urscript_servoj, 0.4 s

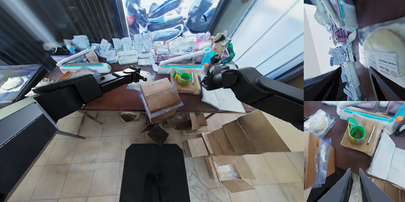R joints -41 56 60 -121 -60 -43 57, 533 -243 238, 55 15 -82, 26 -97 0, 19. L joints 53 -24 -79 57 -22 -7 -9, 749 120 113, 79 -37 -49, -44 21 -87, 61. Torso joints 44. Base. Camera 219 23 596, 50 1 -87, 1 -100 0
servoj([-0.7111, 0.9842, 1.0493, -2.1175, -1.0541, -0.7425, 0.9949]) # right
rq_move(207) # right
servoj([0.9269, -0.4255, -1.3787, 0.9961, -0.3796, -0.1274, -0.1504]) # left
rq_move(99) # left
set_torso([0.044])
set_base([0.000, 0.000, 0.0000])

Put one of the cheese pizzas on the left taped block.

servoj([-0.7042, 0.9939, 1.0493, -2.1349, -1.0541, -0.7433, 0.9949]) # right
rq_move(204) # right
servoj([0.9185, -0.4188, -1.3837, 0.9903, -0.3842, -0.1272, -0.1501]) # left
rq_move(98) # left
set_base([0.000, 0.000, -0.0001])
